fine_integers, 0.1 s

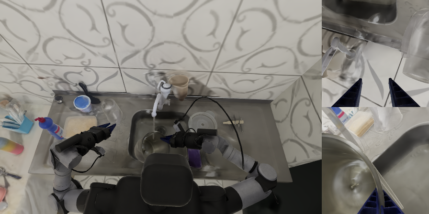R 336 -13 136, 22 89 -40, 75 -42 -51, 4. L 364 259 238, 68 -45 -59, 23 88 -41, 40. Camera 0 1 1128, 48 0 -88, 4 -100 2
33604,-1305,13582,-19352,-7460,-7779,432,36363,25944,23820,683,22658,-6105,4016

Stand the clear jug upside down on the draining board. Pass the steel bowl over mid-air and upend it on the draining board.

33666,-874,13466,-19304,-7439,-7767,0,35431,25582,24107,592,22996,-6620,4031
